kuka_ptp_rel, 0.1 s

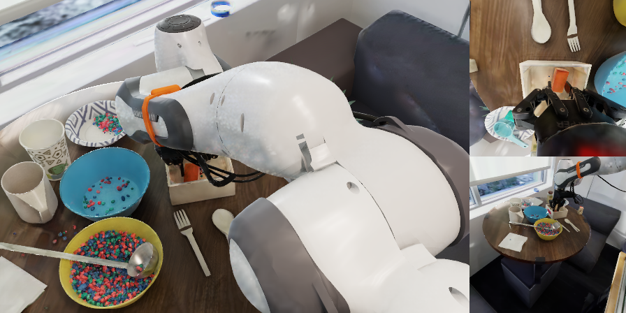R joints -4 34 -10 -89 7 123 11, 689 -142 40, 1 2 -100, 46 89 2, 39. Camera 130 184 787, 53 -41 -74, -63 -78 -2

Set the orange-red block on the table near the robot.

PTP_REL {A1 -0.17, A2 0.05, A3 0.18, A4 0.10, A5 0.00, A6 -0.10, A7 0.16}
GRIP(0.0)
